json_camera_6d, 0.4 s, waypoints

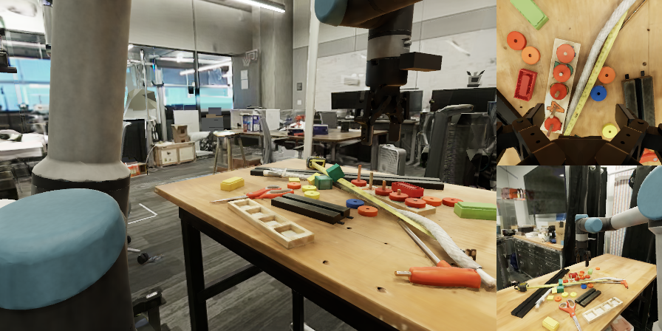R 274 -53 585, 2 98 20, -85 12 -51, 85. Camera 218, -2 -98 -21
{"arm": {"position": [0.274, -0.053, 0.585], "rotation": [0.526, 0.165, -0.835, -0.851, 0.122, -0.512], "gripper": 0.085}}

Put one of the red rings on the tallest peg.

{"arm": {"position": [0.306, -0.004, 0.628], "rotation": [0.327, 0.189, -0.926, -0.945, 0.087, -0.316], "gripper": 0.085}}
